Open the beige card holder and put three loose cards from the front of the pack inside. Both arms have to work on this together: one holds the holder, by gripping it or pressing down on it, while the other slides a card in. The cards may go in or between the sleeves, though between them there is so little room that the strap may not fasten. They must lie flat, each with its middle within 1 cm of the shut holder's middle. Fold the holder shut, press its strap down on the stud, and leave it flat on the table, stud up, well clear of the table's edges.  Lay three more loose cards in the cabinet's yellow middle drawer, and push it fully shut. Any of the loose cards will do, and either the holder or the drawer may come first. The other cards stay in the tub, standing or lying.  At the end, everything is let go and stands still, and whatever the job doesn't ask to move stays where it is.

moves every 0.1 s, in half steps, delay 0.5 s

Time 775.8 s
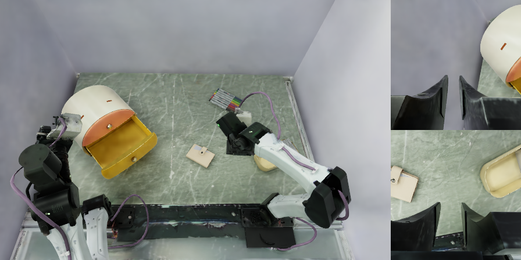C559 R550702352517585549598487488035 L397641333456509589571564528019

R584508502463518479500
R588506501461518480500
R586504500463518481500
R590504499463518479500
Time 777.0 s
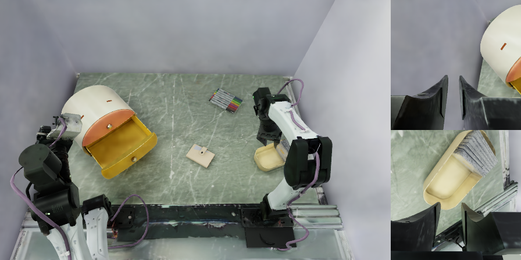C559 R585707361543590507584463460035 L397641333456509589571564528019

R519536486482496492500
R517538482480496492500
R519534482480496492500
R523528483482496492500
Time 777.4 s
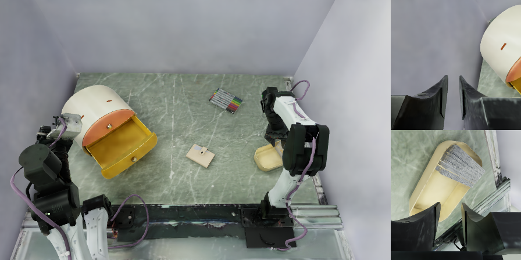C559 R596712362548588492577454456035 L397641333456509589571564528019

R525524484482498492500
R529524483482498492500
R529526482480498492500
R524522480480496494500
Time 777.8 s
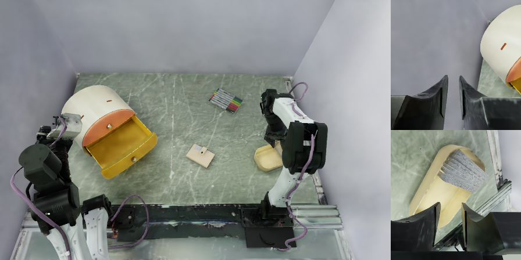C559 R596716363548587492577453456035 L397641333456509589571564528019

R520518477478496494500
R515514476478496494500
R513514475478496494500
R513512475478496494500
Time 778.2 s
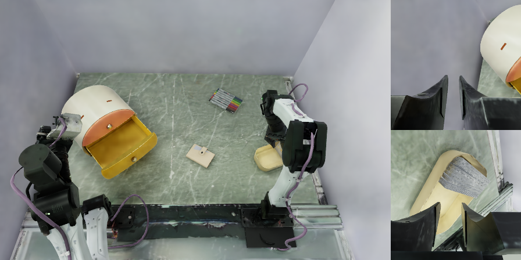C559 R598718364549587493577454455035 L397641333456509589571564528019

R513512475480498494500
R511510475482498494500
R510504479487498495500
R505498485491498496500
